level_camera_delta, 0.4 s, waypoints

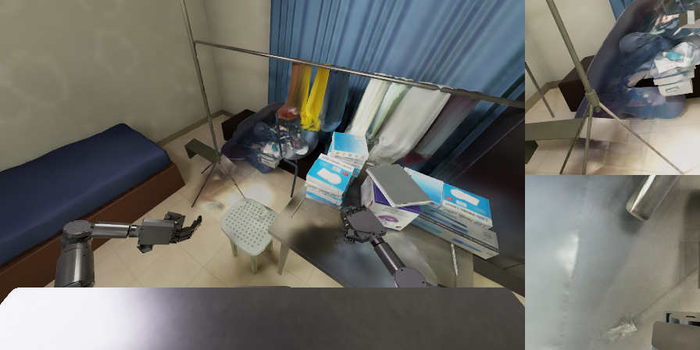R 384 732 374, 5 99 13, -29 14 -95, 31, tips -59 -70 134, -66 -110 132, -42 -126 130, -6 -90 63. L -382 687 390, -31 47 82, 95 7 32, 129, tips -61 47 147, -95 192 126, -74 219 119, -11 105 32. Base. Camera 746, 0 72 69, 100 0 0

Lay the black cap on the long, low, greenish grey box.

R499503500500501500501t500498498i500499500m500499500r500500499 L500500500500501500500t500500500i500500500 B500500500
